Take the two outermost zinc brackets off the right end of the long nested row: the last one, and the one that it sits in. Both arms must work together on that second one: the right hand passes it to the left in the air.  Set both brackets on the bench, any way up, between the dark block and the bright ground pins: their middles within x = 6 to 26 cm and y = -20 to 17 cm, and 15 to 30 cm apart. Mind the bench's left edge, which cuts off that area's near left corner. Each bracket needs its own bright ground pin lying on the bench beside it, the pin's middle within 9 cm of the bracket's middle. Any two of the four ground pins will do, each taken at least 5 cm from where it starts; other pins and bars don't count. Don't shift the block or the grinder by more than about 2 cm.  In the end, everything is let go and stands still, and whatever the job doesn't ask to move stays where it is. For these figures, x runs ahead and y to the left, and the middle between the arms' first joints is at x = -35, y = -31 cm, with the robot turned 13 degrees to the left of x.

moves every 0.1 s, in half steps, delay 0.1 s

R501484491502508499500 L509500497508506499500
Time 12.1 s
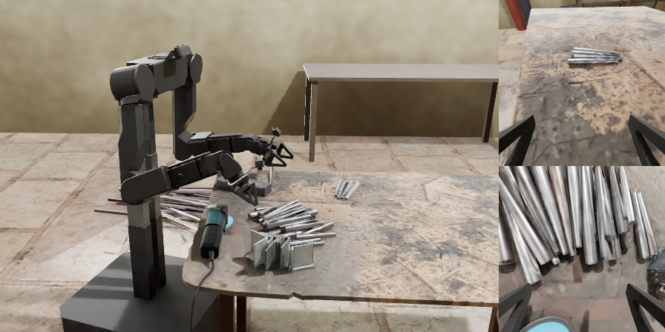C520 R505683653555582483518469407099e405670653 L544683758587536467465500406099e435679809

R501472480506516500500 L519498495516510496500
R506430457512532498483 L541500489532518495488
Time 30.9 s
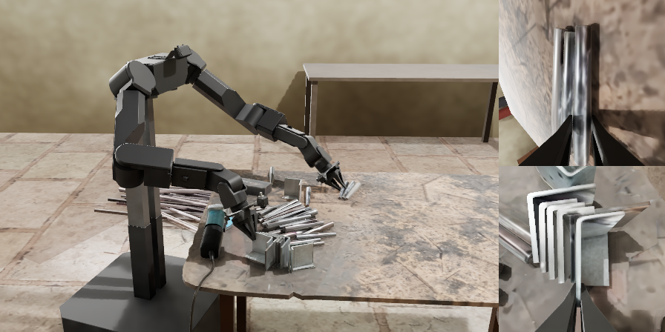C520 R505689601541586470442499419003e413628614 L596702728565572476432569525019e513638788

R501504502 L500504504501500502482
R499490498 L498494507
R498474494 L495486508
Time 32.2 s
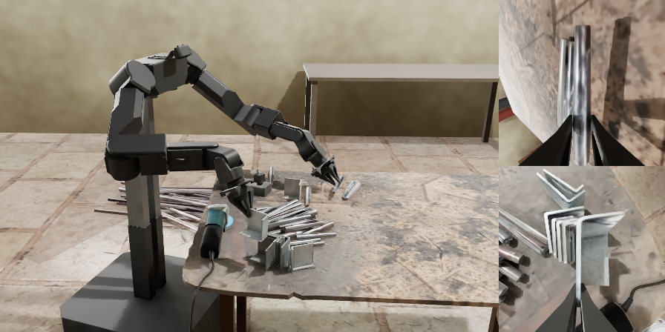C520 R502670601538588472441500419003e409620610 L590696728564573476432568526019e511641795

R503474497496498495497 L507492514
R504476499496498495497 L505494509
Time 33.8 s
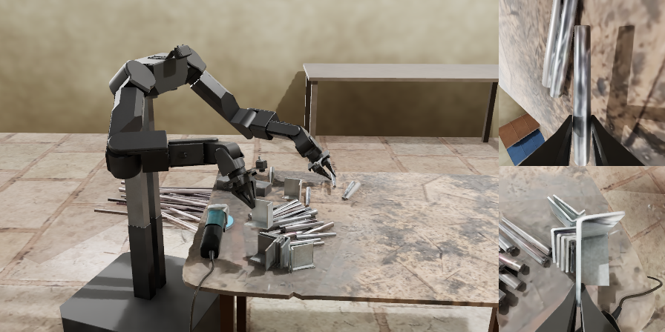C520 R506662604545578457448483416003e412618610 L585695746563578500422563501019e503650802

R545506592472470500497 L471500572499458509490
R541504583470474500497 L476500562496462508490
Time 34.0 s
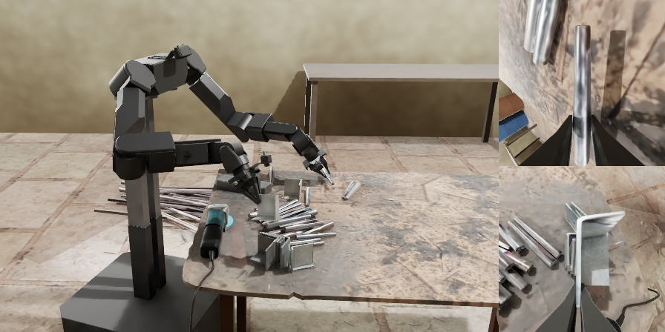C520 R511662612550572452456473414003e417620611 L582696755559580511421560488019e499654805

R540504579471474502497 L485520533498478505490
R543504582470474500497 L492538507498492501490
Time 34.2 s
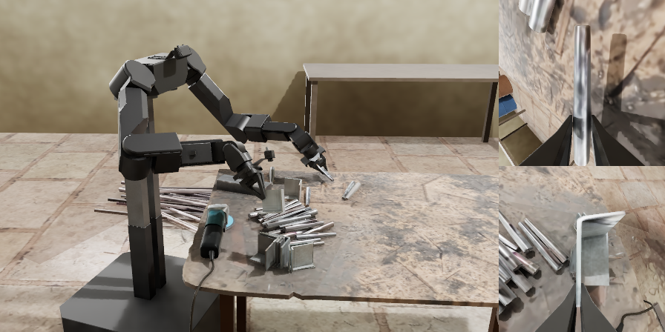C520 R515661617554566448463463415003e422620612 L581695760557581515422559478019e497655806

R541504583470474500497e552526526 L490544495
R542510585473474502497e551526528 L487544494504502505490
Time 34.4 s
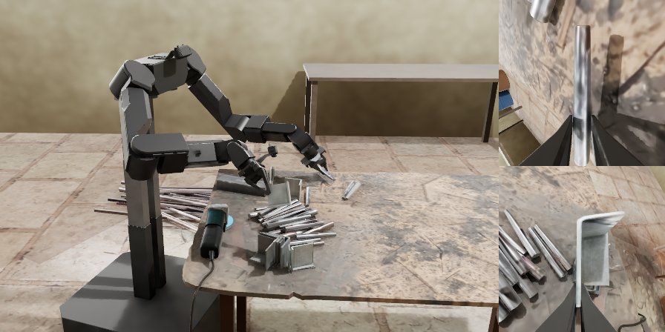C520 R519659624559558444470452418003e426622614 L582698762557580516423559476019e496656806

R542516585473476502497 L489530487502504506514
R539520584469476503497 L489518487501502504514
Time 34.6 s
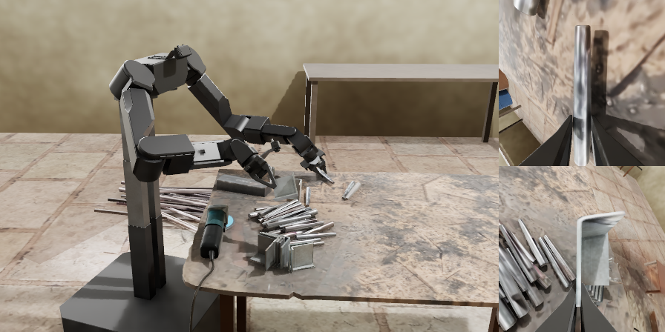C520 R522658630564553444474446420003e430623616 L581700762556581517423559476019e496656806

R545516581468476501497 L492504484501502502512
R547518576468480501497 L489500483
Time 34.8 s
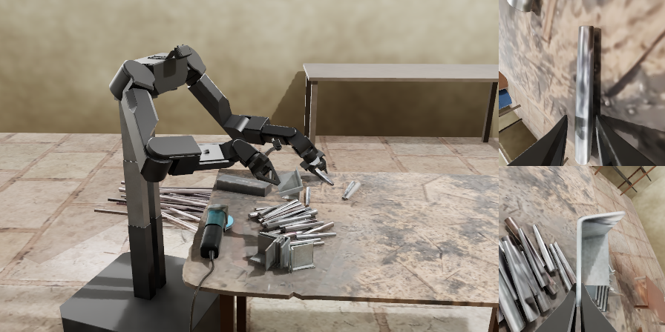C520 R527658641571544445483434426003e437625620 L581700762557581517423559476031e496656806

R549520576468480501497 L482488479
R551522579467478502497 L475478479
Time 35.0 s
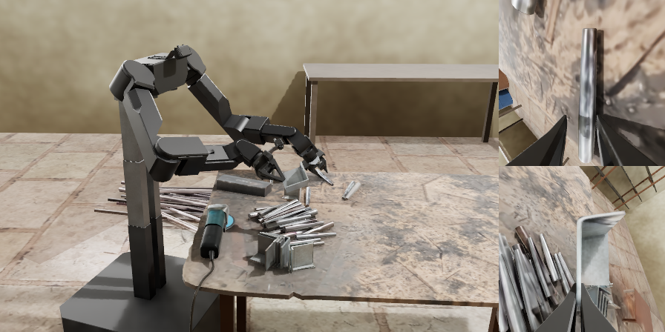C520 R532658648576536446487426433003e443626623 L580698762557580518423559477031e496656806

R551524581467480502497 L469452469492502503500
R551526581467480502497e554526555 L461440463487500505500
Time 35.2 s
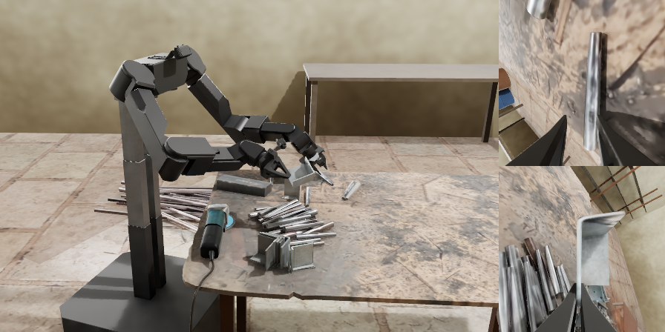C520 R536659654579530447491421440003e447627626 L579694761556581517423559476031e496657806

R553524585467480502497e551526558 L470430443468496505500
R550528582468482501497 L481430420450492510500
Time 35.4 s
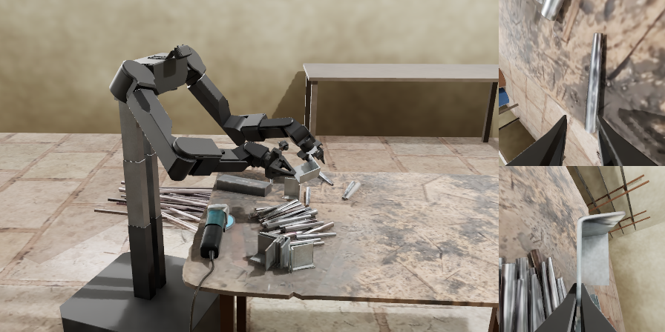C520 R543660665585522451495412453003e454629633 L576685758554584510422554468031e494658805

R551530581466480500497 L487430413447490511500
R552530583464480501497 L492424415447490511500
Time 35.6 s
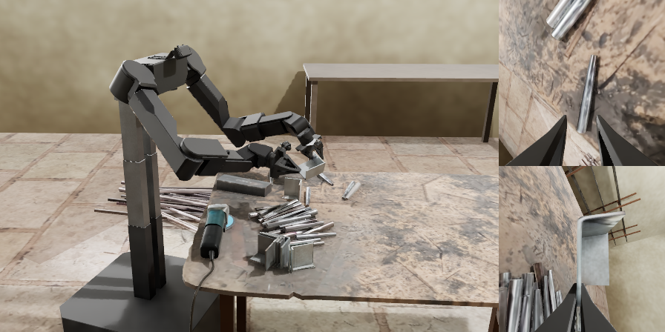C520 R547661673588515456498407463003e459630638 L574679751549587496421542455031e493660801

R555522584464480501497 L495414419446490509500
R557518585466480500497 L495416419448488509500
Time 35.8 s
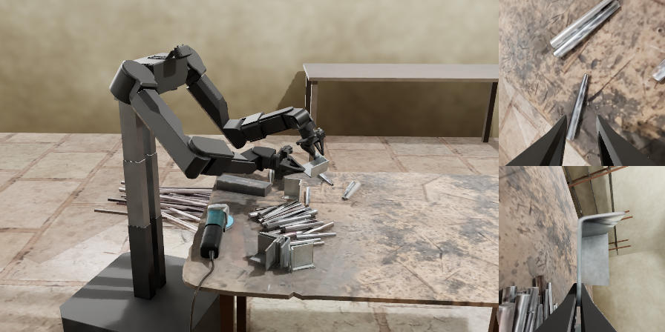C520 R552663681592510462501403475003e464630644 L574670745547587482423530444031e493660796

R553516579467482497497e543506565 L492420415448490511500
R548518572467482497497e536506563 L489420412447492511500
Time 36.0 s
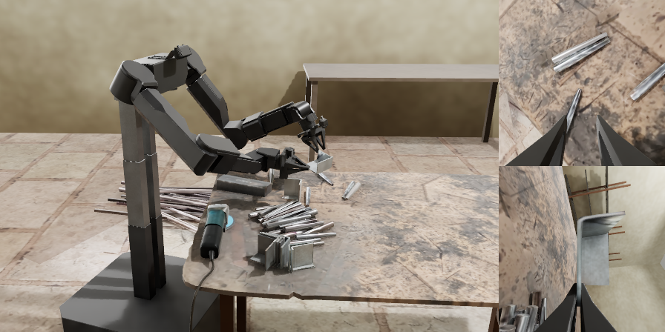C520 R558663690595504469500401488003e468630650 L573662738544584468425515436031e493660790

R534522551478490499497 L493420417448490511505
R526520535483494500497 L491424418448490511505e504492447
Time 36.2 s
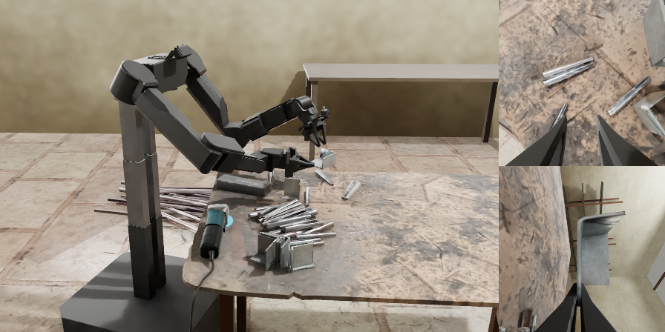C520 R561664695596502472500400493003e471630653 L573656733544580459428504431032e494660785

R516512520487496500497 L495454417464496507500e508490463
R510506509494498500497 L499486423485500501500
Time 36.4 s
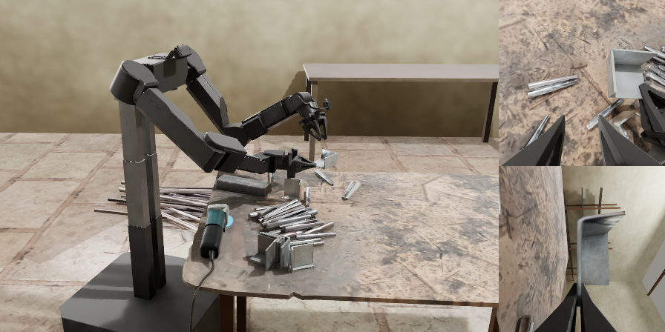C520 R563665697597501475500400498003e472630656 L573649727543573447432488428035e494660781

R505504507 L494510427493504505500
R502506506 L491522431498508505500e508490488
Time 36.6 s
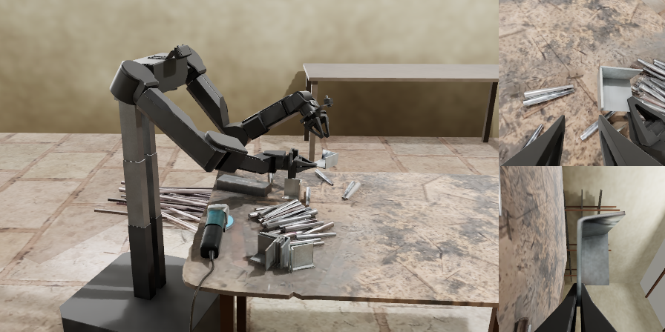C520 R563665698597500476500400499003e473630657 L574647721544569443432484428035e494659778

R502506506 L495520457501506504500e510492503
R502506506 L495516481507506502500
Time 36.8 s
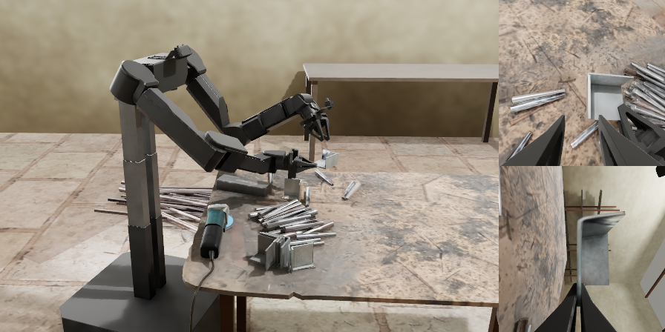C520 R563665698597500476500400499003e473630657 L573648715542569442431483430035e495658777

R502506506 L503508497
R502502506 L503508497
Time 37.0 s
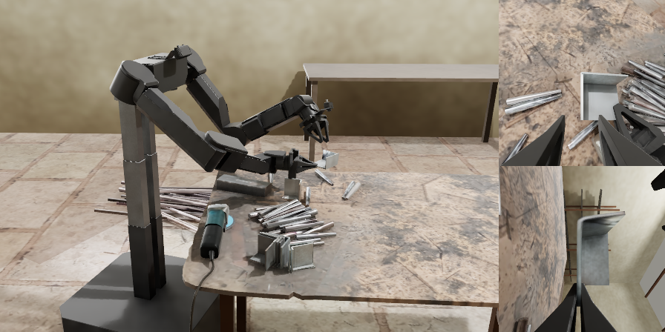C520 R564666698597500475500400500003e473630657 L573649716542569442431483430035e495658778

R500502506 L502508495
L502508495
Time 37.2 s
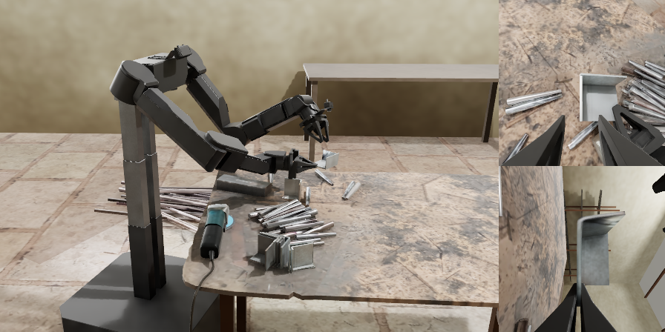C520 R564666698597500476500400500003e473630657 L573649716542569442431483430035e495658778

L501506497
L499504496
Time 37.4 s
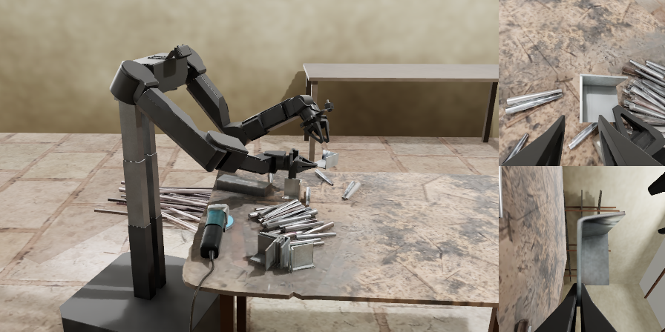C520 R564666699597500476500400500003e473630658 L573649715542570442431483430035e495658778

hold
hold
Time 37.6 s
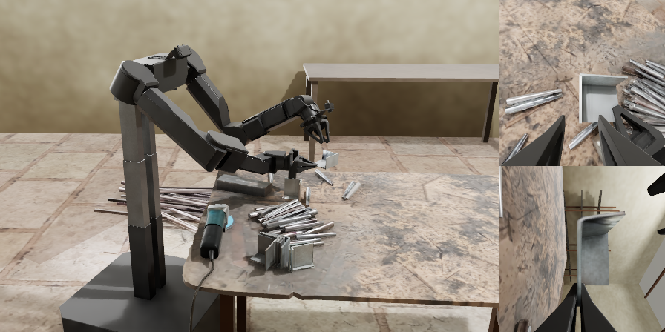C520 R564666699597500476500400500003e473630658 L573649715542570442431483430035e495658778

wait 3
L509512490
L518524480
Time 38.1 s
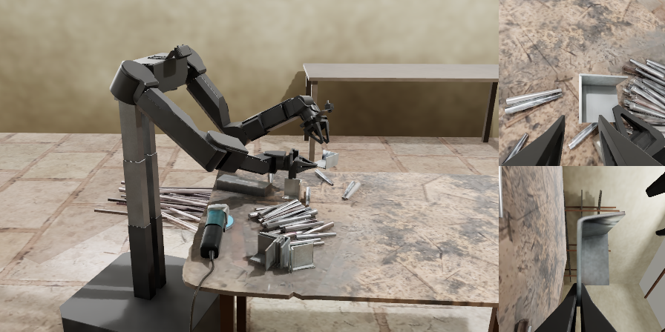C520 R564666699597500476500400500003e473630658 L574650715543570443431484429035e496657777

L516538475
L512546474e509494507
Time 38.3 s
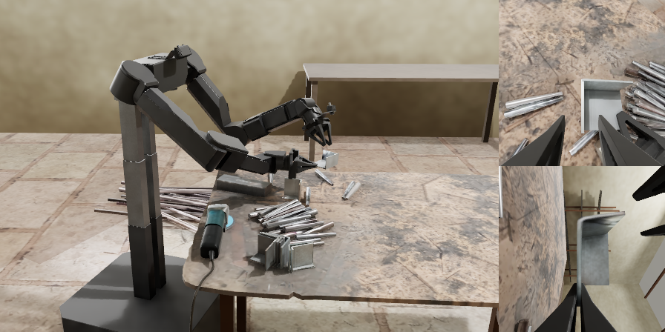C520 R564666699597500476500400500003e473630658 L576652713543570443431484429035e496657777

L505546475e506496511
L503544486
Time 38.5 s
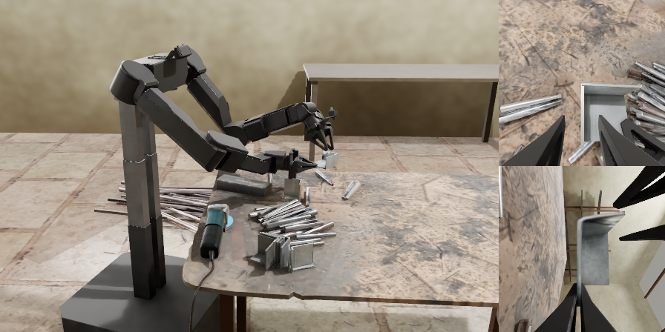C520 R564666699597500476500400500003e473630658 L577656710543570443431485429035e497656778

L503524497501500502465
L499512498499500503465
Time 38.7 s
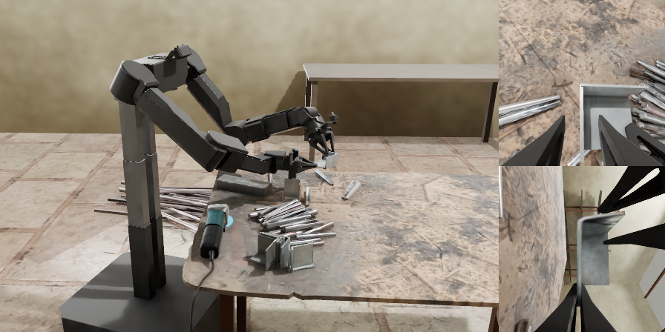C520 R564666699597500476500400500003e473630658 L578660709542571443431484429020e497656778

L498504501498500501480
hold
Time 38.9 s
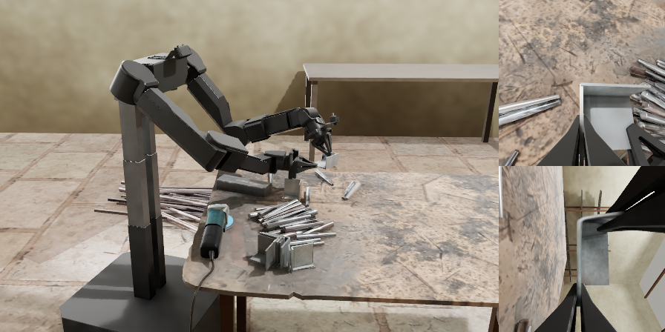C520 R564666699597500476500400500003e473630658 L578660709542571443431485430003e497656778

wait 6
R500500500500500500525
R500500500500500500525
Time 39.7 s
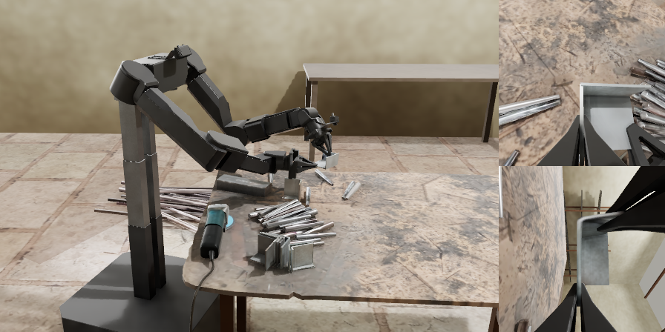C520 R564666699597500476500400500008e473630658 L578660709542571443431485430003e497656778

R500502500498500501519
R499504498
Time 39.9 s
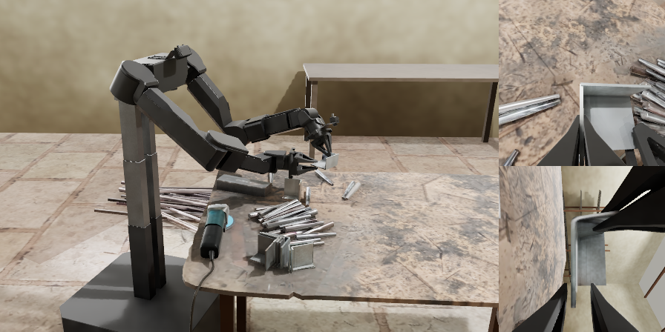C520 R564665699597499476499400500025e473630658 L578661709542571443431484429003e497656778

R497504499 L501496497
R499504498 L501496497
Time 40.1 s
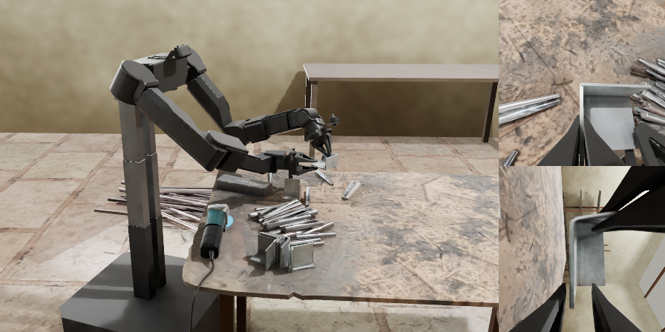C520 R564665699597499476499400500026e473630658 L577661709542571443431484429003e497656778

hold
R482504502
R464504507
R434500518
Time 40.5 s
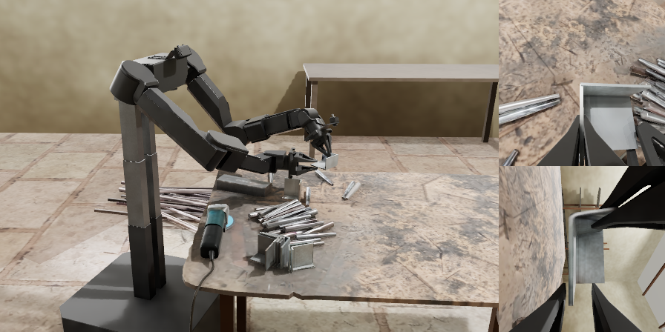C520 R562665700597498474498400501026e473630657 L577661709542571443431484429003e497656778

R408502517
R402498494503496503500 L499508515500504500497
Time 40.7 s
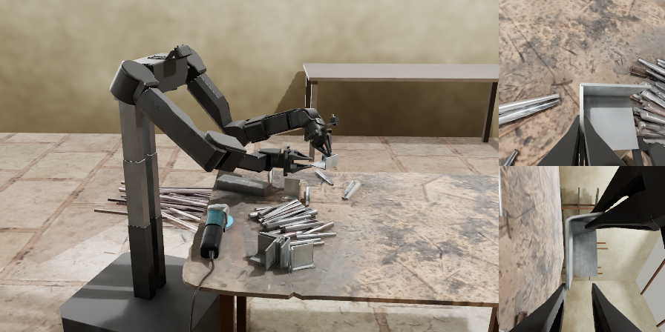C520 R554664700596497474498400501027e471630654 L577661709542571443431484430003e497656779

R407488479504494505500 L497518531500510500497
R413474462503496503500 L501538572502518499497e502504576
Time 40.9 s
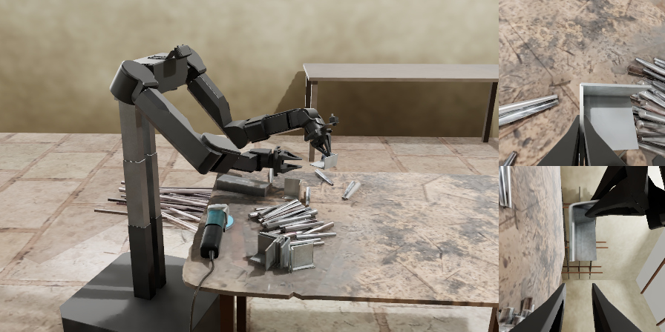C520 R546663698597499474499400501027e467630648 L576661710539570440427484433003e497657782

R417470454e434498420 L501556602503522501497e503502601
R441470467e442502441 L506568621509520501497
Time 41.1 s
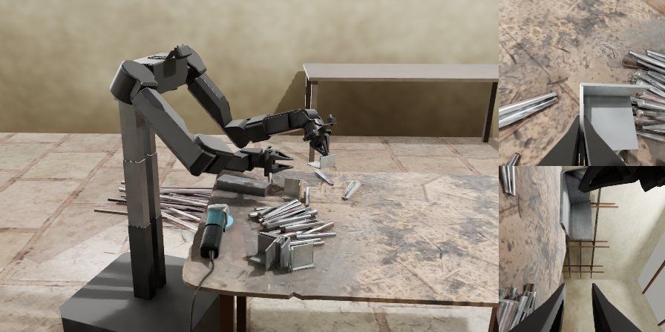C520 R540662694597499474500400502027e463629642 L576663715535568436422483440003e497657787

R457482477506498500500 L500566611505524502497
R479490495 L497562601503526503497
